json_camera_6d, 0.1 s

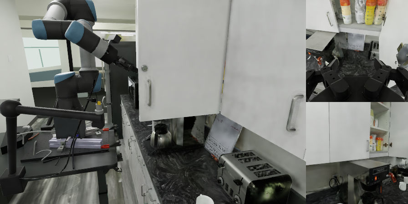R -93 -146 849, 71 41 56, 50 26 -83, 85. Camera 756, 0 -96 -28
{"arm": {"position": [-0.093, -0.146, 0.849], "rotation": [0.488, -0.873, 0.024, 0.501, 0.258, -0.826], "gripper": 0.085}}

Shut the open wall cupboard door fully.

{"arm": {"position": [-0.124, -0.141, 0.748], "rotation": [0.480, -0.876, 0.047, 0.529, 0.247, -0.812], "gripper": 0.085}}
